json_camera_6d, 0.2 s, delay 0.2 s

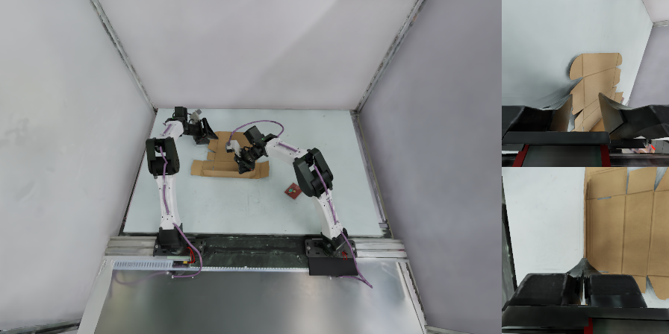R -49 18 1065, -70 46 55, 5 -74 68, 1. L -201 -146 1186, 67 1 74, 70 -35 -63, 55. Camera 985, -1 -50 -87
{"right": {"position": [-0.049, 0.018, 1.065], "rotation": [-0.714, -0.500, -0.491, 0.051, -0.736, 0.675], "gripper": 0.001}, "left": {"position": [-0.201, -0.146, 1.186], "rotation": [-0.248, -0.938, 0.241, 0.699, -0.345, -0.626], "gripper": 0.055}}

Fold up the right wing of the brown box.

{"right": {"position": [-0.049, 0.019, 1.065], "rotation": [-0.715, -0.500, -0.488, 0.052, -0.735, 0.676], "gripper": 0.000}, "left": {"position": [-0.202, -0.145, 1.183], "rotation": [-0.248, -0.937, 0.246, 0.702, -0.349, -0.620], "gripper": 0.000}}
